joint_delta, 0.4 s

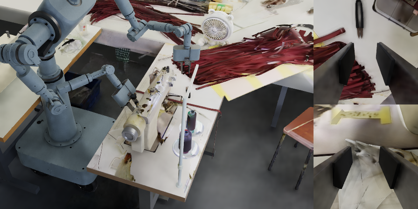R joints 143 -107 -141 -72 -33 73 61, 355 52 27, 62 -3 -78, -6 -100 -1, 45. L joints -154 -83 114 -91 -17 109 40, 534 375 130, 0 -1 -100, -91 -42 0, 36. Camera 1050 -1428 1620, -26 68 -69, 93 36 0

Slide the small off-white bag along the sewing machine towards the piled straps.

R525450519575456529585499 L500500500500500500500499
